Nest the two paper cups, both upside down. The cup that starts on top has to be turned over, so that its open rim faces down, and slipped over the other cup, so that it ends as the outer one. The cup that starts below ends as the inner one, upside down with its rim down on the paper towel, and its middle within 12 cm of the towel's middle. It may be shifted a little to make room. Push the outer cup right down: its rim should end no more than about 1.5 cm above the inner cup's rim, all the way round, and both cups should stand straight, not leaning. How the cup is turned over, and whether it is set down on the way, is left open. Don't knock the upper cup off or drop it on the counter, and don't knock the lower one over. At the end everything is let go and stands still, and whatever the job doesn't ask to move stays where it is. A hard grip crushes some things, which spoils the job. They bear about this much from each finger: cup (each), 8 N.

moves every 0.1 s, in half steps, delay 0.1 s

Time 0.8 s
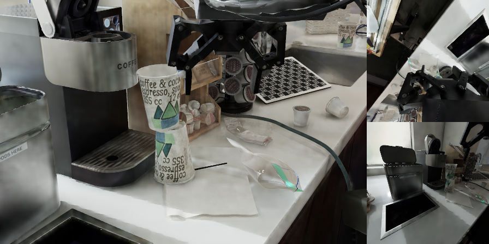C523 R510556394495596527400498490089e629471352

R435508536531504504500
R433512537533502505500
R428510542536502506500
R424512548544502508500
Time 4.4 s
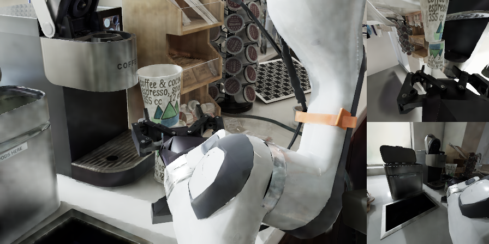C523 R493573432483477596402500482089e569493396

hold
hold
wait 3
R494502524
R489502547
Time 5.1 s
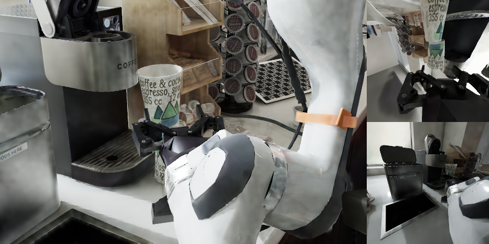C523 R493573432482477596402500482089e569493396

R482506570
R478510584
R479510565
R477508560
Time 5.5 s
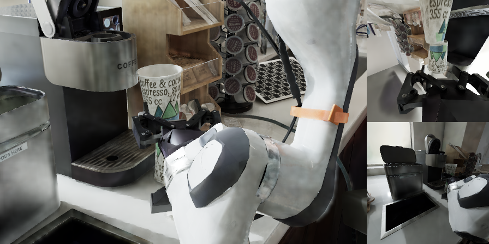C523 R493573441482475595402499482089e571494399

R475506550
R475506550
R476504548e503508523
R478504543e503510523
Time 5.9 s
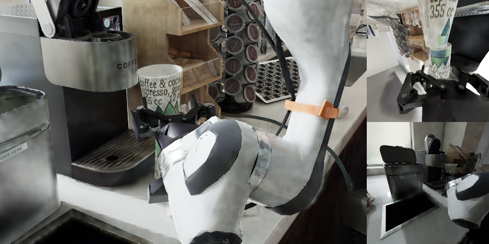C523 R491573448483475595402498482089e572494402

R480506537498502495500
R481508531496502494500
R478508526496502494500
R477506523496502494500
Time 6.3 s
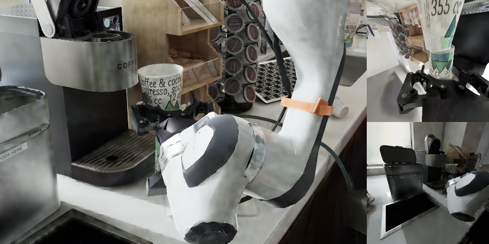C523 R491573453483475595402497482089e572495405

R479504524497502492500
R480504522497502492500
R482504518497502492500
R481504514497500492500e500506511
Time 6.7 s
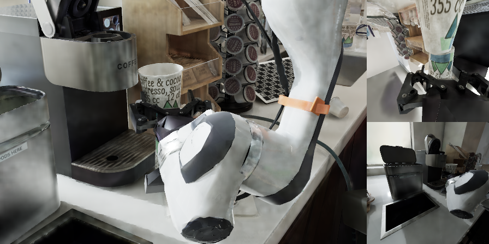C523 R490573455483475595402497482089e573495406

R483506510497500492500e501506509
R484506508497502492500
R486506507497502492500
R485504505
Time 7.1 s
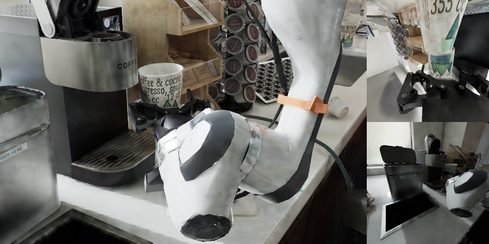C523 R490573456483476596402498482089e573495406

R490502504
R495502502
hold
hold
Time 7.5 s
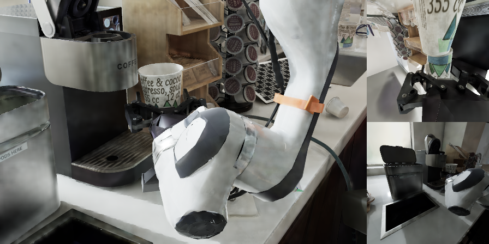C523 R488573456483477596402500483089e573496407

hold
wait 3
R500498506
R502498512
R502498512
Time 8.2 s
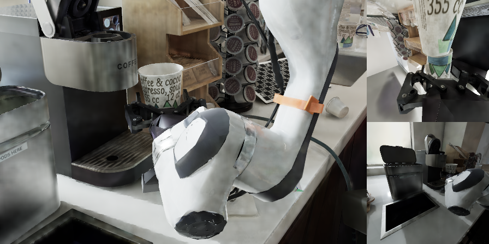C523 R488574457483477596402501483089e573496407

R501498509
R500498504499500502485
R499498502500500500485
R498498499500500500487
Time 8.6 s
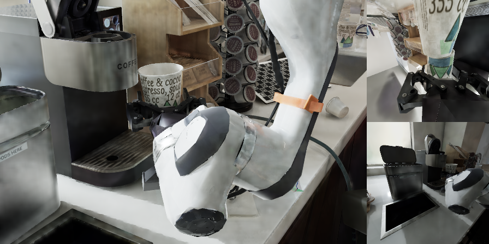C523 R488574458483477596401500483082e573496407

hold
hold
hold
hold
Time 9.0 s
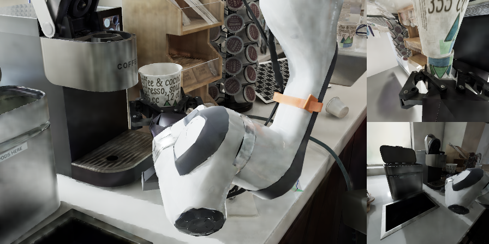C523 R488574458483477596402500483074e573496407

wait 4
R512494492
R523490486500500500500
R537482474492500499500
R548474464487500499500
R547474465487500499500
R550464464482498497500
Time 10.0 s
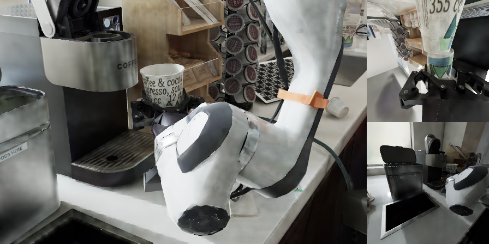C523 R490573455483481597401500483074e575493406

R553462466476500496500e584420448
R552462468472500495500e593418439
R552462470473500493500
R544470482483500495500
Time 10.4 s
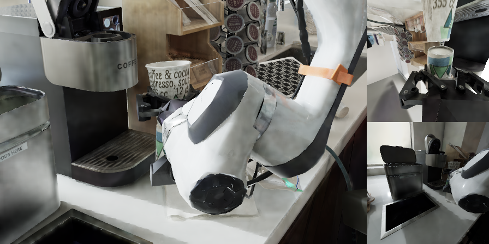C523 R493570449482495598402499482074e583485400

R539478490493500497500
R533490499
R530498502
R527502503
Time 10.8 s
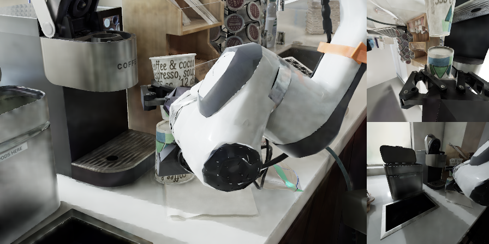C523 R495566447481500598402499481074e590479395

R524500504
R519498501
R513496501
R507494499
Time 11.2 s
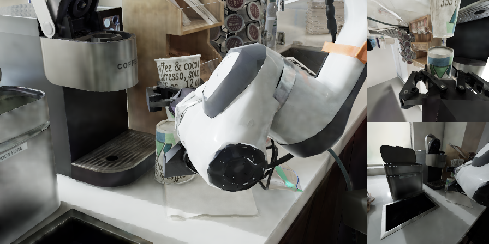C523 R497567448482501598402500482074e591478394

R503496499
hold
hold
hold
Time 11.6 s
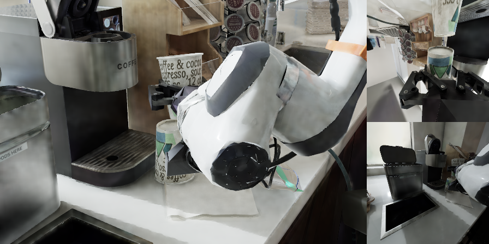C523 R498566448482500598402500482074e591478393

hold
hold
hold
hold
hold
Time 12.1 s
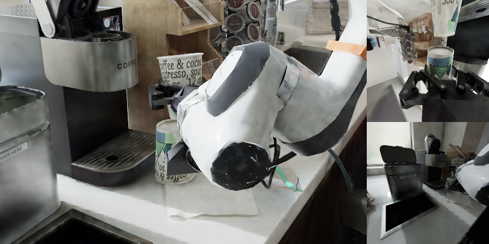C523 R498566448482500598402500482074e591478393

hold
R500504500509500452500
R500504500516500409500
R497502501516500414500
R497500501521500394500
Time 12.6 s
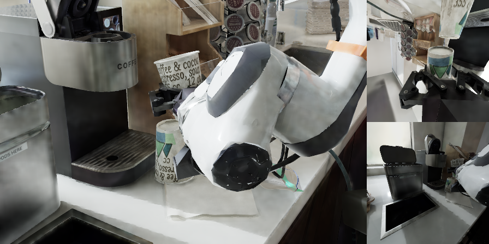C523 R498566447482500598404521482074e591478393

R496500500522500379500
R496500500518500399500
R494498498521500387500
R494496500524500376500
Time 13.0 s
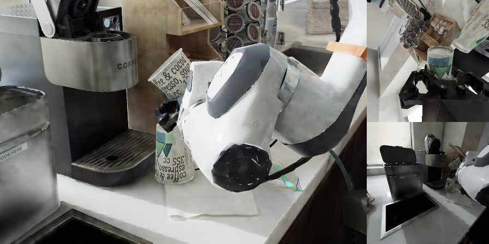C523 R499567448482500598427567486074e591478393

R494496500519500397500
R494494500521502387500
R494492500523502377500
R492490499520502400500
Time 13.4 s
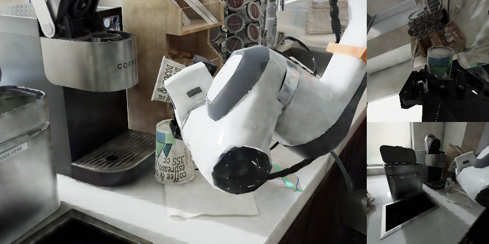C523 R499568448482501598474596494074e591478393

R491488501523500388500
R491488501525500378500e493498480
R491488501521502398500
R492488499522502390500
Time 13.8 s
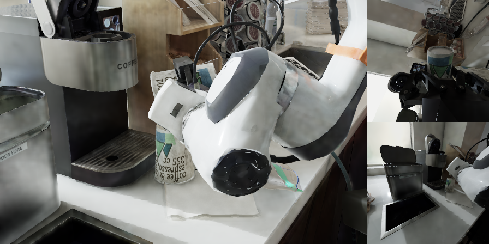C523 R499568448482501598529596505074e590478392

R490488498523500377500
R491488501519500402500
R491488501519500391500
R493488501522500379500
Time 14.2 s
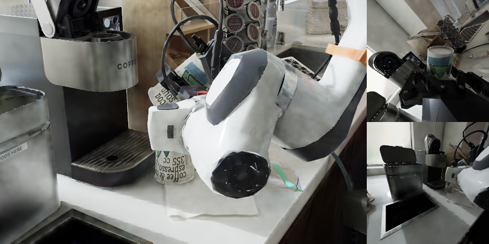C523 R499568448482501598574566513074e589478390

R491490501520500400500
R483496515507498427500
R475504529493498449500
R470512542485498457500
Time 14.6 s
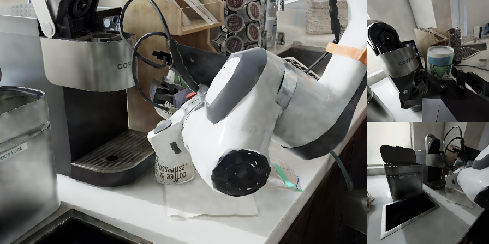C523 R498568448481503598595526517074e590478390

R469516548479498461500
R473520545480498464500
R476524538481498468500
R481526525485498474500
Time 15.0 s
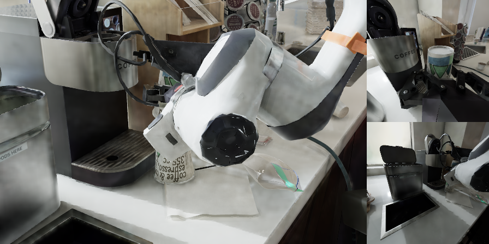C523 R495572454481516597598510517074e592477391

R486528518489498480500
R489536511495500487500
R492544510498500490500
R491566507497500492500
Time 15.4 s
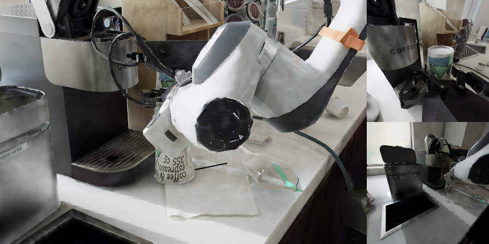C523 R494576456482523596598504518074e591478393

R491584507499500493500
R491594507
R489596506
R487590505e435556547
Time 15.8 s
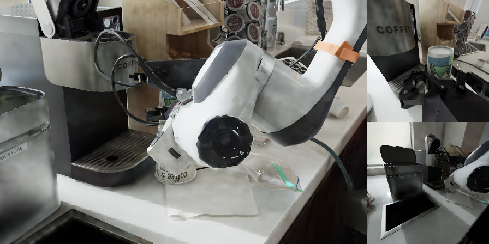C523 R496585456483525595598501517074e588481397

R482562506e448544532
R484548506506500502500
R487538505507498503500
R490536504507498503500
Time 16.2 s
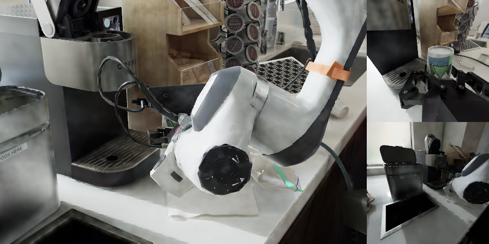C523 R497595456484526595599500517074e583485402

R491536505508498501500
R490528504506498500500
R488524504506498500500
R486522503506498502500
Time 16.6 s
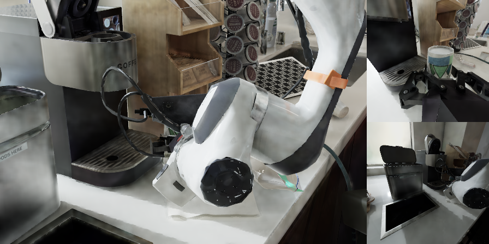C523 R498599456484526595599500517074e581487403

R486522503507498503500
R486526503507498503500
R485526505508498501500
R483522504506498500500
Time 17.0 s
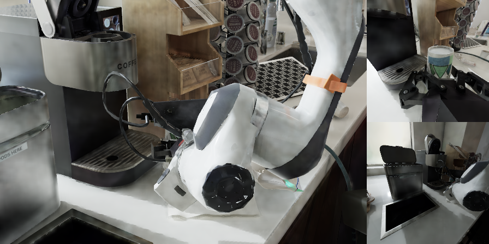C523 R498601456484526595599501517074e580488404

R483516504506498500500
R483512504506498502500
R483510504506498502500
R483510504506498502500
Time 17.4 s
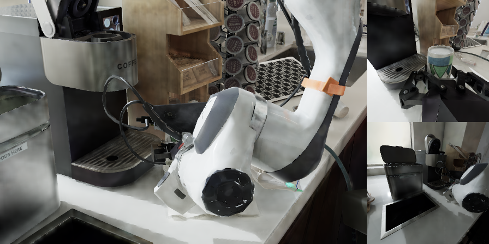C523 R498602456484526595599500517074e579490405

R483510504506498500500
R486510503
R491510501
R494508500
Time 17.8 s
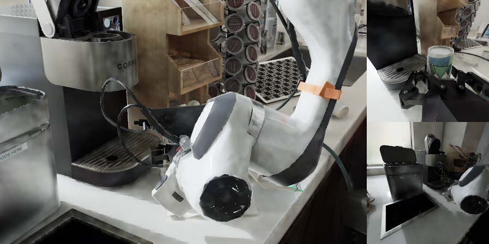C523 R497603457483523596598500517074e578491405

R498504499
hold
hold
hold
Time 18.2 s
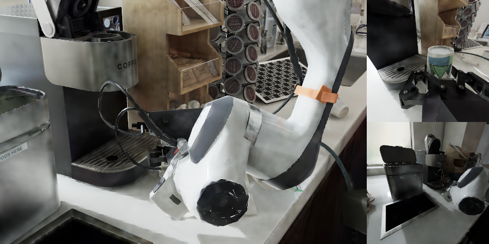C523 R496604457483523596599500517074e577492406

R503502499498500499515
R503502499498500499515
R503500499498500499513
hold
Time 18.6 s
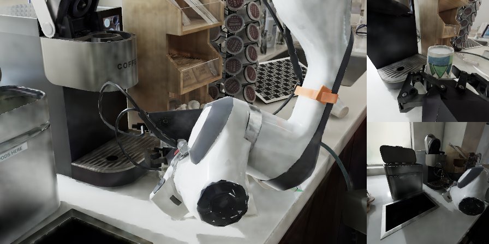C523 R496604457483523596599500517087e576492406

R500496500
R500496500
R502496501
R501494503
R501494503
R501494503
R501494503
R505480487
R509468469
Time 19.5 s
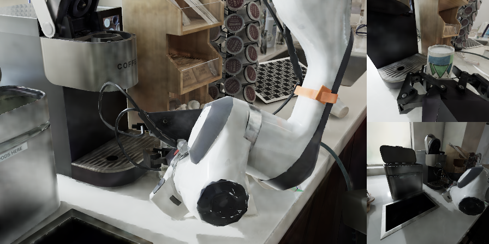C523 R496604457483523596598501517089e577491405

R515440443
R520416420
R525392413
R528376418504496495500
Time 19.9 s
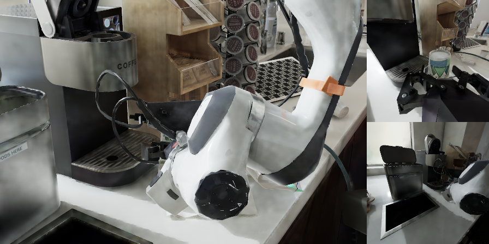C523 R496597450484525596599503516089e580488401

R527406446504496495500
R527440472504498495500
R527474492503500493500
R522496498501500492500
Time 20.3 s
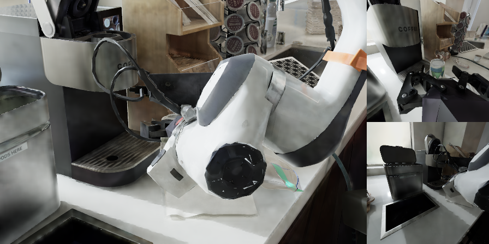C523 R496584442482523595598504518089e587479391

R518504499501500492500
R515502500500500494500
R510500498
R506496496
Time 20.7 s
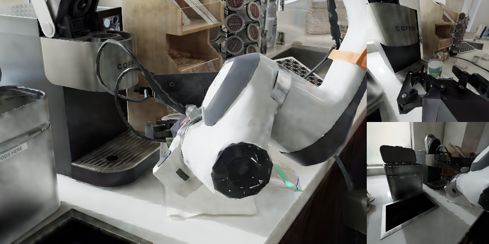C523 R498584442482524596598502518089e588479390

R502494496
R501494498
hold
hold
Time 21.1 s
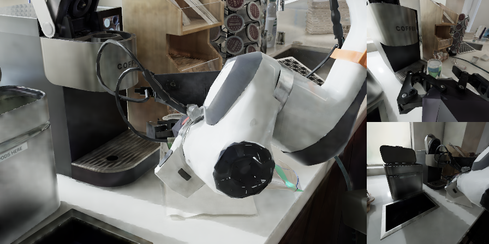C523 R499584442482524596598501518089e589478390

hold
hold
hold
hold
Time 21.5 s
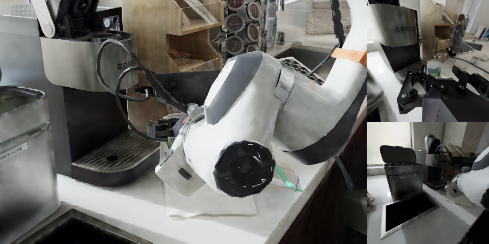C523 R499583442482523596598501518089e589478390

hold
hold
hold
hold
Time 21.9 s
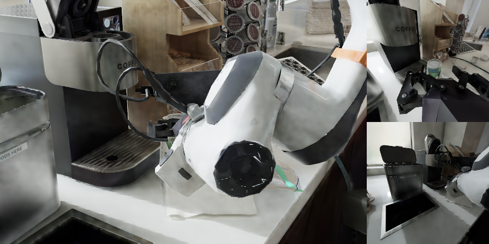C523 R499583442482524596598501518089e589478390

hold
hold
hold
hold
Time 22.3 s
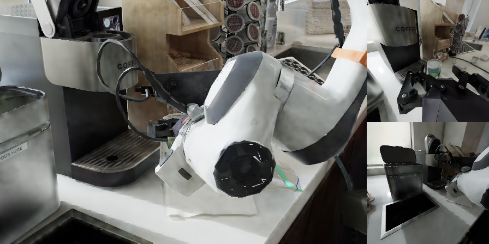C523 R499583442482524596598501518089e589478390

done
